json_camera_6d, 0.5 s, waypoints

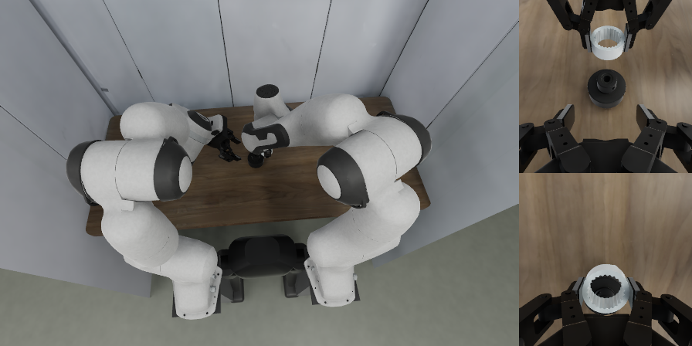R 27 -97 1122, 1 46 89, 9 88 -46, 47. L -88 -94 1121, 65 32 69, 7 88 -47, 72. Camera 1039, -2 -47 -88
{"right": {"position": [0.027, -0.097, 1.122], "rotation": [0.996, -0.084, 0.032, 0.089, 0.883, -0.460], "gripper": 0.047}, "left": {"position": [-0.088, -0.094, 1.121], "rotation": [0.753, -0.353, -0.556, 0.066, 0.881, -0.469], "gripper": 0.072}}

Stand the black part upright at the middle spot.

{"right": {"position": [-0.010, -0.096, 1.126], "rotation": [0.995, -0.092, 0.022, 0.092, 0.877, -0.472], "gripper": 0.007}, "left": {"position": [-0.102, -0.095, 1.109], "rotation": [0.751, -0.361, -0.552, 0.074, 0.878, -0.473], "gripper": 0.071}}
